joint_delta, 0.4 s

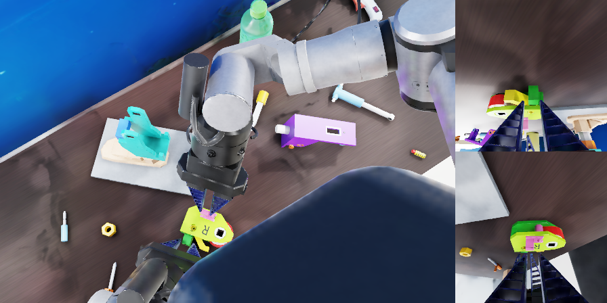R joints -70 -45 79 -90 -101 60 12, 272 -32 70, -27 34 -90, -78 -63 0, 19. L joints 0 27 -40 -129 15 76 -89, 237 38 38, 27 -32 -91, 76 65 -1, 25. Camera 136 6 878, 25 -15 -96, -52 -85 0

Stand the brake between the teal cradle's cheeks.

R459496505430526536461541 L577517557410550535430499
